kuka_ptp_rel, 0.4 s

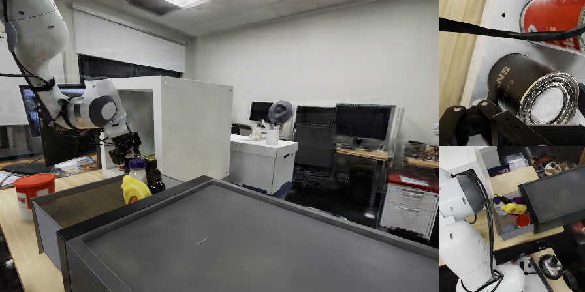R joints -9 19 21 -129 -20 172 103, 622 163 91, 40 13 -91, 87 27 42, 80. Camera 136 -599 350, 81 55 -21, 57 -82 4

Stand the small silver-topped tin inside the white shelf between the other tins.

PTP_REL {A1 0.02, A2 -0.09, A3 -0.01, A4 -0.03, A5 0.09, A6 -0.06, A7 -0.03}
GRIP(40.5)
